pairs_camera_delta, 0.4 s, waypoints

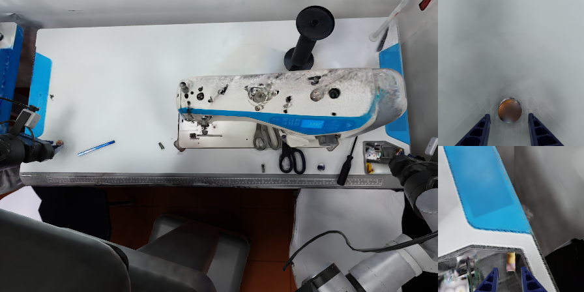R 514 24 769, 28 -49 82, 94 33 -12, 21. L -512 -6 876, 18 -16 97, 93 34 -12, 35. Camera 843, -8 -16 -98

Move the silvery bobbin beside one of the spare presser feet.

R: position x=+0 y=+0 z=+0 grip=+1 | L: position x=+2 y=-2 z=+9 rotation rx=+0.3 ry=+0.3 rz=-0.1 grip=-35
